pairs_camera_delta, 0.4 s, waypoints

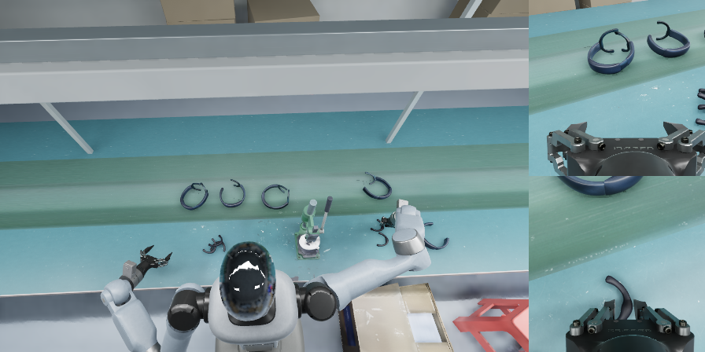R 673 280 1413, 6 35 94, 96 23 -14, 25. L -510 367 1253, 26 -32 91, 94 28 -17, 103. Camera 1360, 0 -55 -84

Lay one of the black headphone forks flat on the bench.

R: position x=+2 y=+5 z=+6 rotation rx=+0.1 ry=+0.1 rz=-0.1 grip=-25
